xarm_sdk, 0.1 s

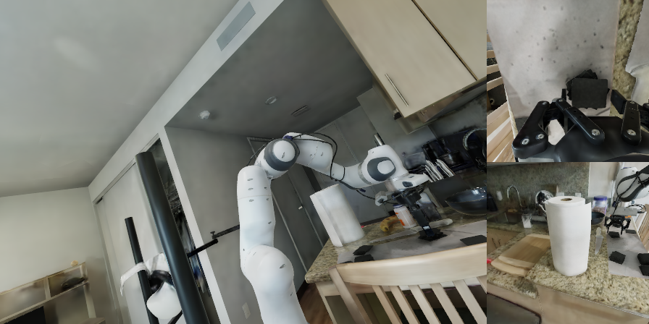R 610 -77 25, 0 0 -100, 84 54 0, 74. Camera -203 -599 346, 41 89 22, 87 -31 -38
arm.set_servo_cartesian([610.1, -76.5, 25.2, -179.8, 0.0, 123.0])
arm.set_gripper_position(705)

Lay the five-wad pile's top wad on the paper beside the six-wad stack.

arm.set_servo_cartesian([608.3, -75.2, 27.2, -179.7, -0.1, 123.0])
arm.set_gripper_position(698)
